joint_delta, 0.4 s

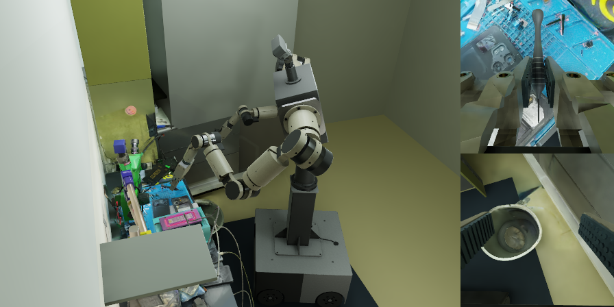R joints 119 -89 69 83 -9 -60 -155, 528 -424 -141, 59 0 -81, 0 -100 -1, 76. L joints -145 -93 138 -90 -14 94 -30, 646 231 58, 41 -16 -90, -37 -93 0, 12. Base. Camera 314 1701 1257, 4 -82 -56, -100 -5 0

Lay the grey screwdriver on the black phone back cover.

L495533472496455483574488 B500500500
